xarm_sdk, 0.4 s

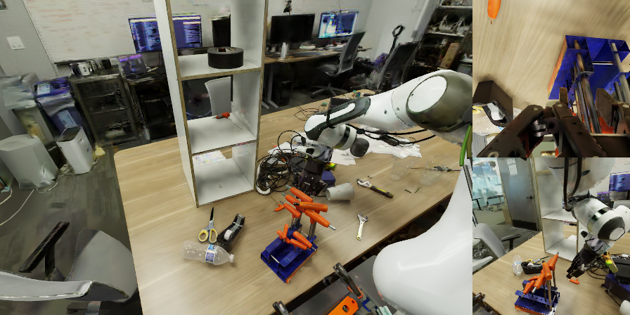R 491 -159 159, -29 52 -80, -92 -39 9, 31. Camera 28 368 832, 73 -36 -59, -44 -90 0
arm.set_servo_cartesian([491.1, -159.3, 158.6, 173.9, 36.0, -70.7])
arm.set_gripper_position(323)

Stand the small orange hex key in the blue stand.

arm.set_servo_cartesian([547.4, -139.0, 133.3, 177.6, 26.5, -81.4])
arm.set_gripper_position(374)
